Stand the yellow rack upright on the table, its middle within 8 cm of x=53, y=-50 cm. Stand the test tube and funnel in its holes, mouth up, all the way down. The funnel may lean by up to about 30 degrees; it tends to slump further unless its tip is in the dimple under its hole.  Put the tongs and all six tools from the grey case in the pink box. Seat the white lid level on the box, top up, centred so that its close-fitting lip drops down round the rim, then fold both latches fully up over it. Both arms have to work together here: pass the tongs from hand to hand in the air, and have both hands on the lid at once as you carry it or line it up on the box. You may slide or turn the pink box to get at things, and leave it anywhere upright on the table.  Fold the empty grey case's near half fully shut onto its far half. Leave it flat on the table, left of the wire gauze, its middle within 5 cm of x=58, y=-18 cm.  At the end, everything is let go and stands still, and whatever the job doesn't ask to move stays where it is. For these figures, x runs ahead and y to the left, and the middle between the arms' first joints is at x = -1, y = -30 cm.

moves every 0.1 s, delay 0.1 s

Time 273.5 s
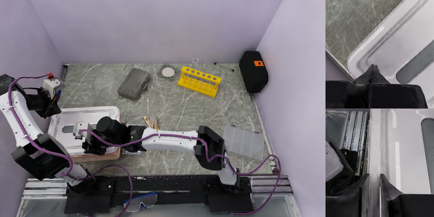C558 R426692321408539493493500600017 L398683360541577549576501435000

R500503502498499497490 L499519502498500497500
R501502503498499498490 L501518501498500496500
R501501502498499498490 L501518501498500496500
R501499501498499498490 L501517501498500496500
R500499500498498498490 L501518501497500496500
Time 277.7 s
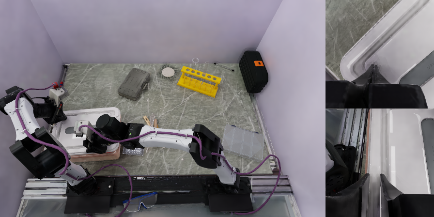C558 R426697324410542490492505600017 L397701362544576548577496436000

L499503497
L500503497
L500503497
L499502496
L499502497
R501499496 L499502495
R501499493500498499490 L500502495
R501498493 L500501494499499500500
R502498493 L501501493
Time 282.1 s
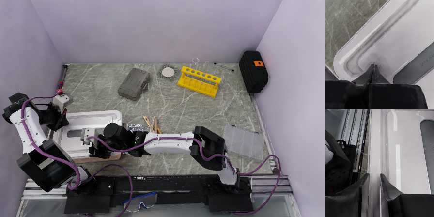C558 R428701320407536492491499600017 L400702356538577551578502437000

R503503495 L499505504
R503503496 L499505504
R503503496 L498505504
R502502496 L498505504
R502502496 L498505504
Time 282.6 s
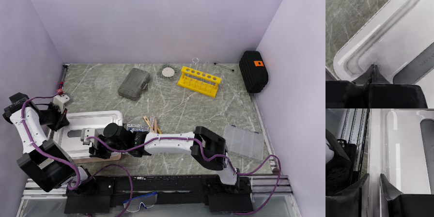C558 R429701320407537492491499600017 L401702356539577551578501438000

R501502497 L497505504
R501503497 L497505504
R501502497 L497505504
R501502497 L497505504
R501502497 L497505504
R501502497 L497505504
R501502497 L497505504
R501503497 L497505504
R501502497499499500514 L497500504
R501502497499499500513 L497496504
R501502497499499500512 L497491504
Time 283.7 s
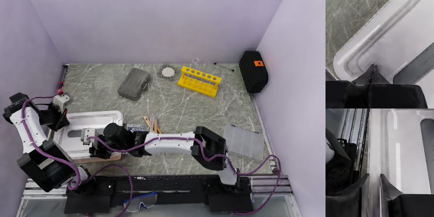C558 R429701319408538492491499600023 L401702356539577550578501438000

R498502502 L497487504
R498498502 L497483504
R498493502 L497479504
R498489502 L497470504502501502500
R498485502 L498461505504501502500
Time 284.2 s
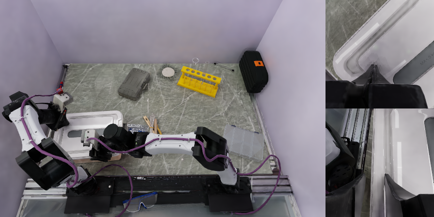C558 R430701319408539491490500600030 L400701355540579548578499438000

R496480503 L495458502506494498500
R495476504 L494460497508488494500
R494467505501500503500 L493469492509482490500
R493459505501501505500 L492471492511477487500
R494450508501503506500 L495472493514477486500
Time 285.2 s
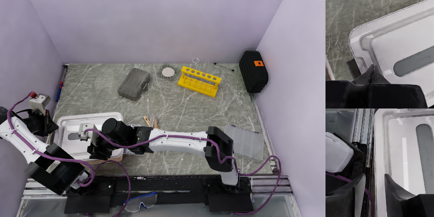C558 R434689316409541492495508600030 L393694347528569566596485475000

R510492544493534506500 L491475500517477487500
R508493547493536507500 L491476500517477488500
R509489548494537508500 L490475500516477488500
R509484548494537509500 L489475499516477489500
R510481547495537510500 L488476498516477489500
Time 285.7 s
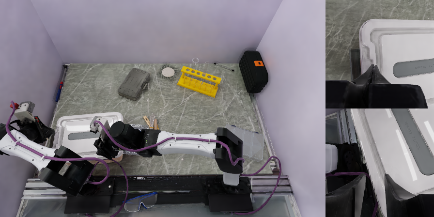C558 R441691322411544514525519595030 L389693343514560578596471505000

R511482547495537510500 L488477498516477489500
R514486547494537509500 L490484499515481491500
R515489546494538507500 L491491501514485494500
R518491547494538506500 L493497504513492498500
R520493547494538505500 L494500506511496501500
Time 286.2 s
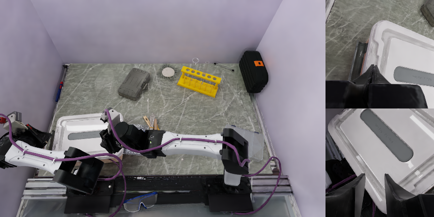C558 R446689330418544538553530579030 L386695339500554584585456528000

R521491548494538505500 L494498508510499504500
R522488548494538506500 L493496508510500506500
R521485548495539507500 L493495508510501507500
R521482549495539507500 L493495507509501507500
R522483549495539506500 L494491506508502506500
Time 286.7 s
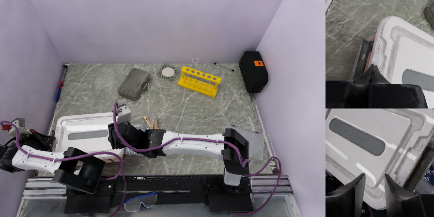C558 R453691336435551556575538554030 L386702339498551586583453530000

R523488549495539505500 L494491504506501505500
R520502545497534503500 L495492503505501504500
R518517543499530501500 L495492502504500504500
R513530537501523499500 L495491502504500504500
R508532533503517498500 L495491502503500503500
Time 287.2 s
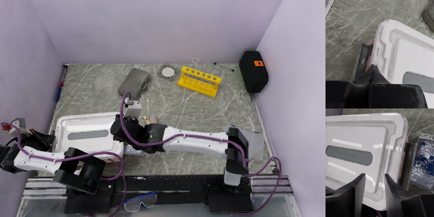C558 R458687342449554567584547526030 L386702341498548588584454527000

R506527530505514498500 L495492501503500503500
R503522530506512499500 L496492501503500503500
R500517531507511501500 L497492502503501503500
R500516531508511501500 L499492503503501502500
R500513530508511500500 L500493503503502502500
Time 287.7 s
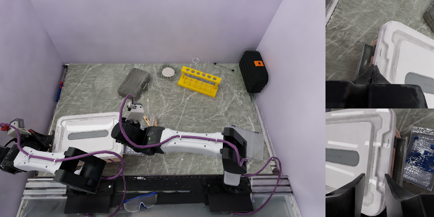C558 R460695342454557568586546521030 L385702340496548588585455528000

R500512530508511500500 L500493502502501502500
R500512530508510500500 L500494502
R500514530507510500500 L500495501
R501516529507510500500 L500496501
R501513529507510500500 L499497501
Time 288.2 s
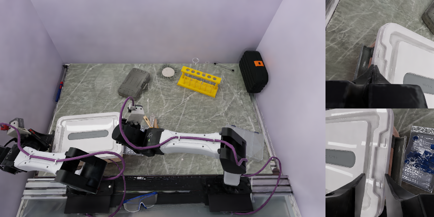C558 R460697342454557568586546520030 L385701341496546589585455527000

R501511529507510500500 L499498501
R501508529507510500500 L499498500
R501507529507510500500 L499499500
R501507529507510500500
R501508529507510499500
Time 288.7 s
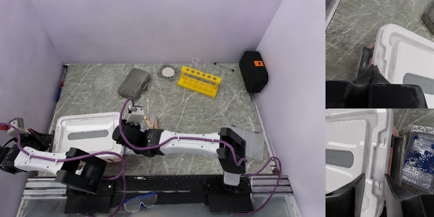C558 R460699343454556568586547520030 L385700341496546589586456526000

R502507527507509499500
R503501519506507500500
R502493511505505501500
R501491505504502501500
R501494501
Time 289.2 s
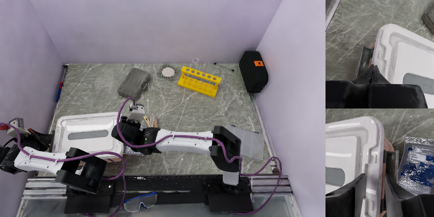C558 R460702350460553575588545515030 L385700341496546589586456526000

R501496500
R501497499
R500498498
R500498498
R500498498
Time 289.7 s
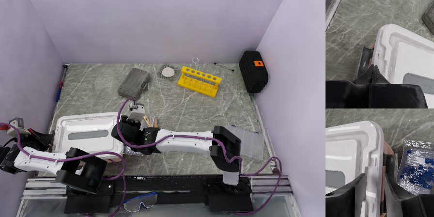C558 R460701350461552576588545515030 L385700341496546589586456526000

R501498499
R500498499
R500498499
R500498498
R500498498
R500498498
R501498499
R500498499499500501539 L499500500500500500540
R500499499499500500539 L499500500500500500540
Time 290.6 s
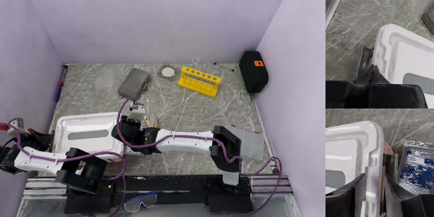C558 R460701350460552576588545516035 L385700341496546589586456527003

R500500499499500500528 L499500500500500500540
L500500500500500499531
L500500500500500499526
R498499500 L500500500500500499516
R498499500
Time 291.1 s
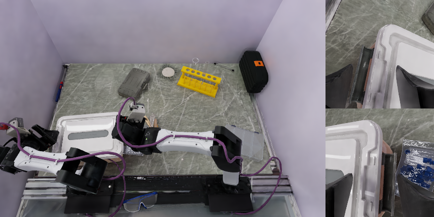C558 R461701350461552576589544516068 L385700341496545589586456526067

R498499500
R498499500
R499502498 L501504498
R499505495500499501500 L502507495
R500508493 L503509493
R501511493500498501500 L505511491
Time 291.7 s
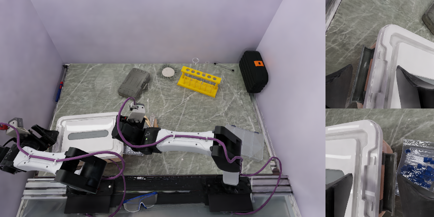C558 R461701350461553575588544515068 L384700341496546589586456527068

R502514492 L507513492
R501513492 L510515493
R500510493 L511516496501502498500
R499509493 L512518498501502497500
R499510494 L511518499501502496500
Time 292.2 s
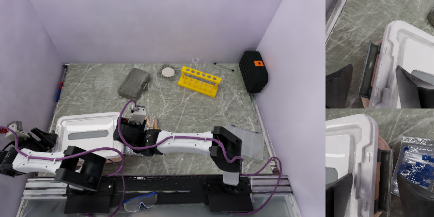C558 R461704349460553575588544516068 L383702338493546588586458528068

R500512494 L509516499501502498500
R500513495 L507515500
R500514495 L506516500
R501513495 L506514500
R501513495 L506513499
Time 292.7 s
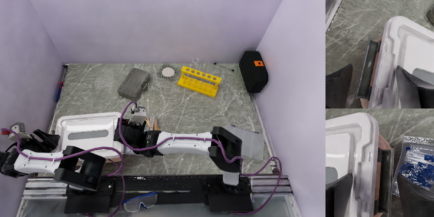C558 R461705349459552575587546516068 L384705338495546589586457527068

R501512495 L506514498
R502512495 L506514498
R502512495 L506514498
R502512495 L506514498
R502511495 L506513497
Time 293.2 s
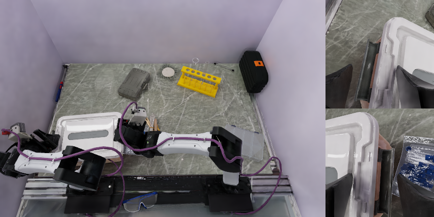C558 R461706349459551575587547516068 L384705339495544590586457526068

R502509496500499497500 L505513496497500497500
R503508498500499496500 L505513496496500497500
R503508498500499496500 L505513496496500498500
R503508498500499496500 L505513496495500498500
R503507498500499496500 L505513495495500498500
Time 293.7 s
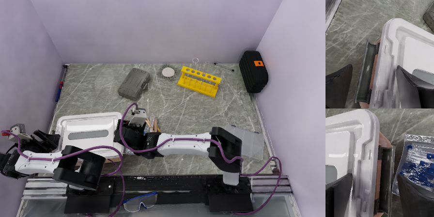C558 R460706348458551575586548516068 L384705339496541591586456524068

R503507498500499496500 L504513495495499498500
R503507498500499496500 L504513495495499498500
R503507498500499497500 L505513495495499498500
R503507498500499497500 L505512495495500498500
R503507499499499497500 L505512495495499498500
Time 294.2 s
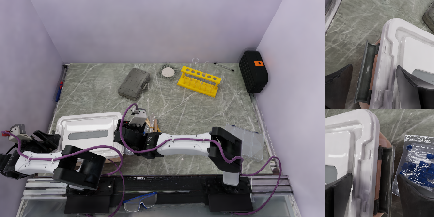C558 R460706348458550575586548517068 L384705339496540591587456524068

R503507499499499497500 L505512495494499498500
R503507498499499497500 L505512495494499497500
R503507499499499497500 L505512495494499497500
R503506499499499497500 L505512495494499497500
R502506499 L505512495494499497500
R502505499 L505512495494499497500
R502505499 L505512495494499497500
R502505499 L505512495494499497500
R502505499 L505512495494499497500
R502505499 L505512495494499497500
R502505499 L505512495494499497500
R502505499 L505512495494499497500
R502505499 L505512495494499497500
R502505499 L505512495494499497500
R502505499 L505512495494499497500
R502505499 L505507496494500497500
R502505499 L506502496494500497500
R502504499 L507498496494500497500
R502505499 L506493497494500498500
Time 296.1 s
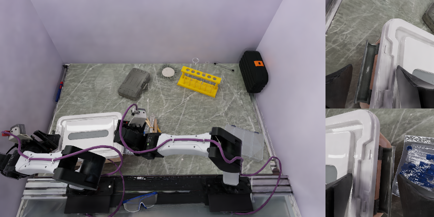C558 R460706348458550576586547517068 L384705339496540591587456523068

R502505499 L507490497495500498500
R502505499 L508487498495500499500
R502505499 L507487499497500499500
R502504499 L503484502
R502505499 L499483503
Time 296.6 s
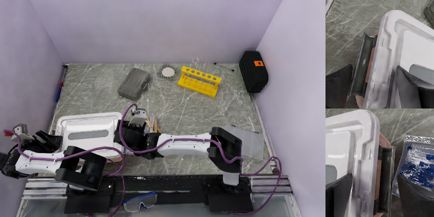C558 R460706348458550576587547517068 L387706337497547588585454527068

R502504499 L499483504
R502505499 L499483504502501502500
R502504500 L499483504502501502500
R502504500 L499485504502501502500
R502504499 L500489503
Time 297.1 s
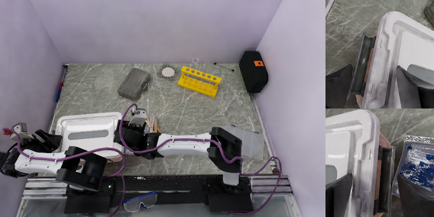C558 R460706348458550576587547517068 L387704337497547588585455527068

R502504499 L500494502
R502504499 L501497501
R502504500
R502504499
R502504499
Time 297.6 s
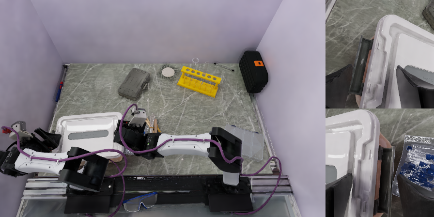C558 R460706348458550576587547517068 L387702338497547588586456527068

R502504499
R502504499
R502504500 L499502501
R502504500 L498505500
R502504499 L498508500
R502504499 L498511500
R502504499 L498513500
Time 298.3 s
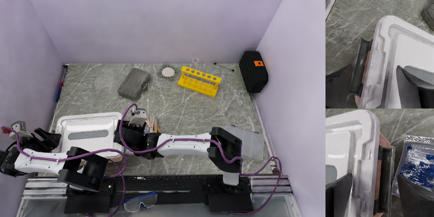C558 R460706348458550576587547517068 L387702338497546589586455526068

R502505499 L498516499
R502504499 L500519499
R502504500 L501520498
R502504499 L501519499
R502504499 L500518499
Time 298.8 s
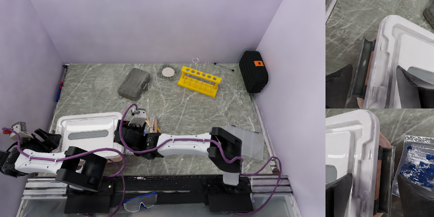C558 R460706348458550576587547517068 L386704338497546589586456526068

R502504499 L501516499
R502504499 L501514499
R502504499 L502512499
R502504499 L502511499
R502504500 L502512498
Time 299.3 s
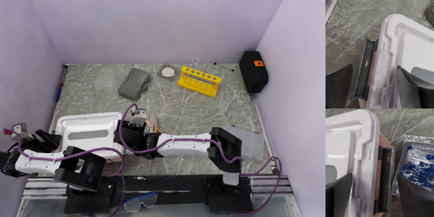C558 R460706348458550576587547517068 L386705338497546589586456526068

R502504499 L503512498
R502504499 L503510499
R502504499 L500506499
R502504500 L500506498
R502504499 L500506497
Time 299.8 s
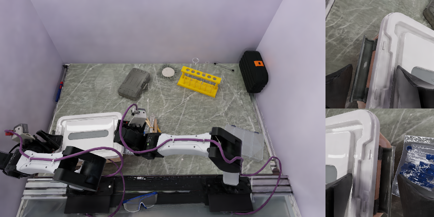C558 R460706348458550576587547517068 L387707339498544590586455524068

R502504499 L500506497
R502504499 L500505497497498500500
R502504499 L500505497497499500500
R502504499 L499505497497499500500
R502504499 L500505497497499500500
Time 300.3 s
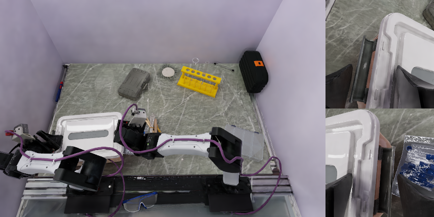C558 R460706348458550576587547517068 L387707339497543590586455524068

R502504500 L500505497497499500500
R502504499 L500505497
R502504499 L500504498
R502504500 L500504498
R502504499 L500504498
R501504499 L500504498
R502504500 L500504498
R502504499 L500504498
R501504499 L500504498
R501504499 L500504498
R502504500 L500504498
R501504499499500499495 L500504498498499499495
R501503499499500499495 L500503498498499499495
R501503498499500498495 L500502498498499500495
R502502498499500498493 L499502497497499501493
R501502498500500496495 L499501498496499503495
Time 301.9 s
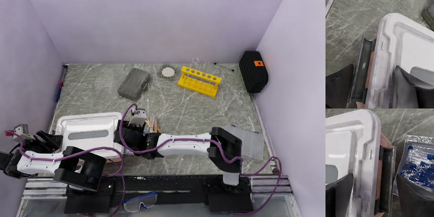C558 R460706348457550575586548517065 L387706339498542591586454523064

R502502498500501494493 L499501498496499505493
R503501499501501492493 L499501498496499506493
R502501499501501491495 L498501498495499506493
R502501499502501490493 L498501499495499506493
R502501499502501490495 L498501499495499506495
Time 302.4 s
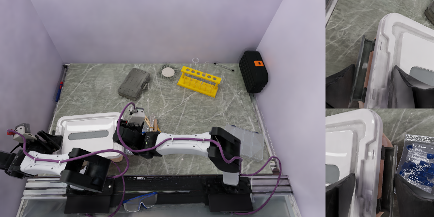C558 R460706348459552575588544518060 L387706339495543590588460524060

R502501499502501490495 L499501499495499506506
R501502499502501491506 L499501499495498506500
R501501498503501491500 L499501499495498506500
R501501499503501491500 L499502499495498505500
R501502499503501490500 L499502499496498505506
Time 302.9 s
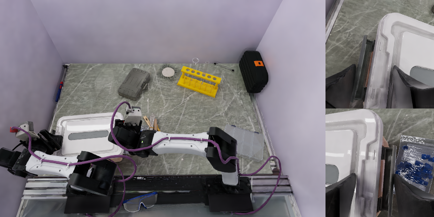C558 R460705348464555576592536518057 L387705339491545589592470525057

R500502499502500490500 L499502499496498504500
R500502499502500490506 L500500499496498505500
R500502499502500491500 L500501499496498505506
R500503499502501493500 L499501499497498503500
R500503499502501495506 L499502499497498501500
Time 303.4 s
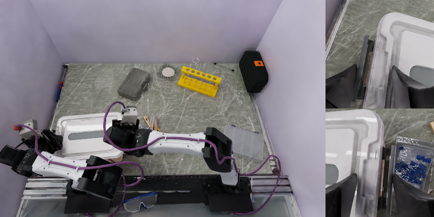C558 R459704348469556576594527519055 L388704339487546588594479525053

R500504499501501497500 L499503499498498498506
R500504499 L499503499498498498500
R500504499 L499503500498498498500
R500504499 L499503499498498498500
R500504499 L499503499498498498500
R500504499 L499503500498498499500
R500504499 L499503499498498498500
R500504499 L499503499498498498500
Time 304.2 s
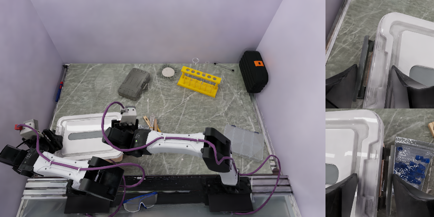C558 R459704348470556577595526519054 L388704339486546587595480525053

R500504499 L499503499498498498500
R500504499 L499503499498498498500
R500504499 L499503499498498498500
R503505501501501498514 L496503498498498498514
R505505502501501498510 L494504497498497498511
R505505503501501498507 L494504497498497498509
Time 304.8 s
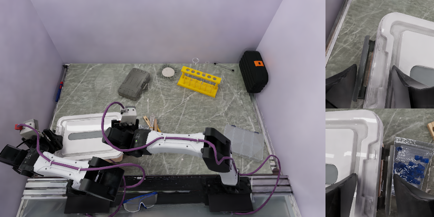C558 R460704348471556577595524519061 L387704338485547587595482526059

R501506502499501504500 L499505498500499492500
R502507502498501507500 L499506499501499489500
R501506503498501511500 L499507499502499486500
R500506502497501513500 L499507498502499485500
R500506502496501514500 L500507498502500485500
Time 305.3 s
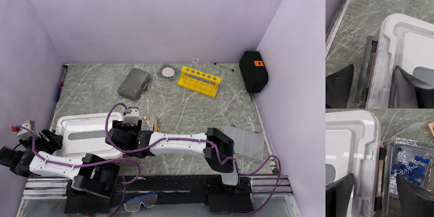C558 R461704348467554578594530519065 L386705339489546588593473526064

R499506502496501514500 L500506498502500485500
R500505503496501510500 L499505498500500490500
R500503503497501506500 L499503498499500496500
R502504503498501502500 L498502497
R502504503 L498501497
